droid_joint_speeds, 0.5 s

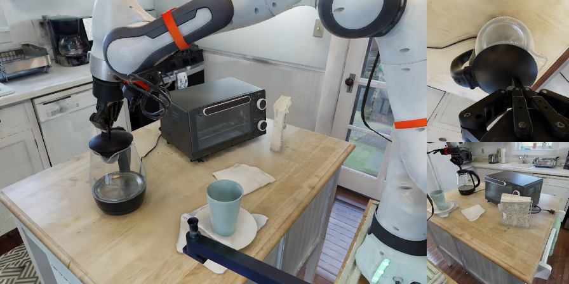R joints 19 23 2 -93 -1 131 -3, 689 250 234, 25 8 -97, -40 91 -3, 0. Camera 35 673 611, 51 -71 -48, -81 -59 0

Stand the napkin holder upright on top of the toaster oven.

[0.00, -0.04, 0.00, 0.07, 0.00, -0.11, 0.00, 0.55]
